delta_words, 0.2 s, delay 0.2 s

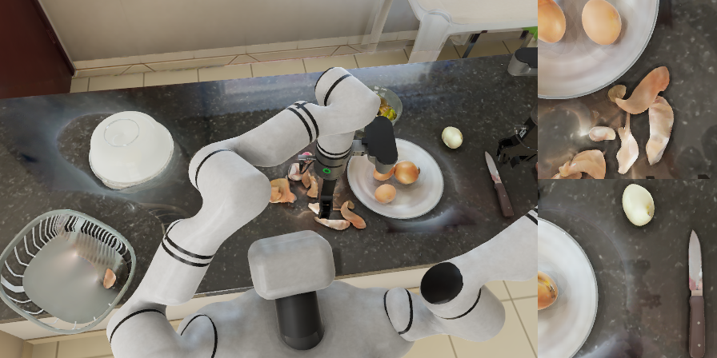R 488 720 478, 1 100 0, 100 -1 1, 20. L 111 782 414, 1 100 1, -1 1 -100, 39. Camera 883, 0 85 52, 100 0 0

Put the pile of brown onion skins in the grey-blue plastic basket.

R right 0 open 1 L right 16 down 16 away 1 tipaway 0 close 1
